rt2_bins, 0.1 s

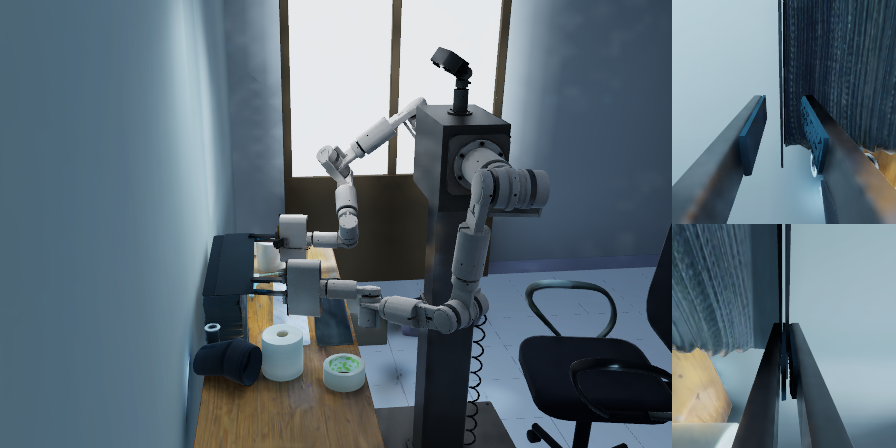R 587 -267 164, 99 -17 1, 0 1 100, 1. L 572 91 161, 98 -21 0, 0 0 -100, 27. Camera 523 1713 928, -10 -93 -34, -99 11 0

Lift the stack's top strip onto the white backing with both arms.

0 128 128 128 128 128 128 255 129 129 129 128 129 129 255
